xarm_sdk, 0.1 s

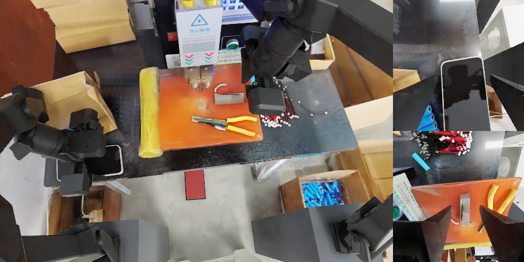R 307 -56 157, -3 22 -97, -100 4 3, 44. L 211 278 38, -1 -43 -90, -100 3 -1, 83. Camera 26 69 641, 37 -3 -93, -7 -100 0
right.set_servo_cartesian([306.7, -55.8, 156.9, 178.0, 12.7, -92.6])
right.set_gripper_position(431)
left.set_servo_cartesian([210.6, 278.1, 38.3, -179.4, -25.2, -92.2])
left.set_gripper_position(824)

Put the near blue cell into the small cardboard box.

right.set_servo_cartesian([310.8, -67.0, 173.0, 179.4, 14.0, -93.4])
left.set_servo_cartesian([209.7, 277.3, 76.9, -179.0, -24.4, -91.2])
left.set_gripper_position(833)
